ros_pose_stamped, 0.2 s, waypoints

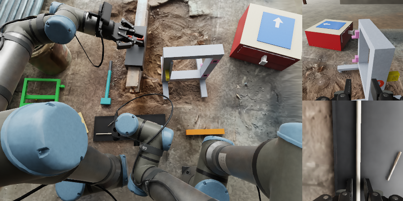R 214 45 17, 0 0 -100, 99 10 0, 20. L 581 46 270, 1 -91 -41, -100 -1 2, 32. Camera 159 -57 831, 27 6 -96, 8 -100 -4
right_pose: {position: {x: 0.2135, y: 0.0445, z: 0.0168}, orientation: {x: -0.670, y: -0.743, z: 0.000, w: 0.002}}
right_gripper: {position: 0.0197}
left_pose: {position: {x: 0.5814, y: 0.0461, z: 0.2700}, orientation: {x: 0.601, y: -0.585, z: 0.383, w: 0.388}}
left_gripper: {position: 0.0315}

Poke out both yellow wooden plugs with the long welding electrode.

right_pose: {position: {x: 0.2135, y: 0.0443, z: 0.0184}, orientation: {x: -0.670, y: -0.742, z: -0.001, w: 0.004}}
right_gripper: {position: 0.0201}
left_pose: {position: {x: 0.5811, y: 0.0469, z: 0.2694}, orientation: {x: 0.599, y: -0.587, z: 0.383, w: 0.387}}
left_gripper: {position: 0.0319}
